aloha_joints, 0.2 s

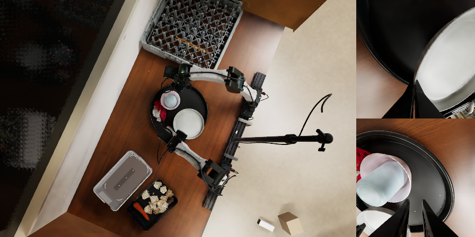R joints 10 126 109 -69 -11 29, 434 -139 108, 3 20 -98, -31 -93 -20, 18. L joints -14 108 73 -54 16 -5, 315 118 71, -8 -28 -96, -16 -94 29, 2. Camera 317 151 1511, 4 -9 -100, -92 -39 0
[-0.246, 1.883, 1.267, -0.951, 0.280, -0.079, 0.03, 0.183, 2.199, 1.898, -1.202, -0.187, 0.508, 0.20]

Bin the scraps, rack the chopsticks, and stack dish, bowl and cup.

[-0.247, 1.887, 1.294, -0.948, 0.328, -0.105, 0.00, 0.182, 2.188, 1.892, -1.197, -0.190, 0.508, 0.20]
